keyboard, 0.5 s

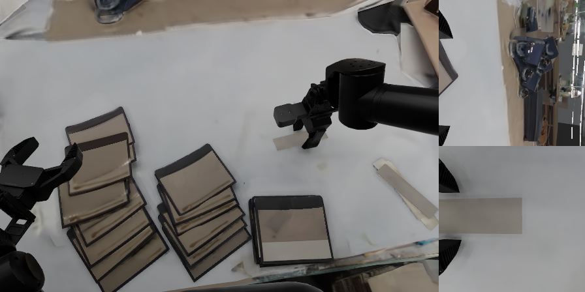R 259 713 393, 0 100 0, -27 0 96, 57. L -359 514 278, 15 25 96, 99 -2 -15, 94. Camera 720, 0 89 45, 100 0 0

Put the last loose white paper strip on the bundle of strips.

R> w1 x23
